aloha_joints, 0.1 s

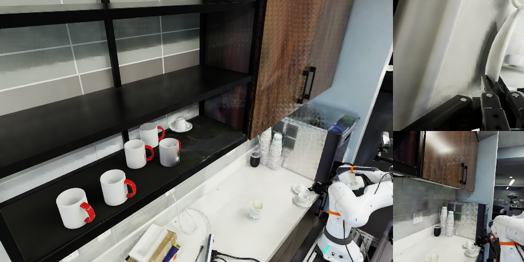R joints 41 -69 -125 -127 5 146 -38, 280 -417 22, 81 32 -49, 41 29 87, 5. Camera -101 1219 1307, 59 -65 -48, -73 -68 0
[0.709, -1.202, -2.185, -2.220, 0.087, 2.548, -0.655, 0.06]

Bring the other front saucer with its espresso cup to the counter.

[0.694, -1.195, -2.171, -2.189, 0.064, 2.532, -0.687, 0.00]
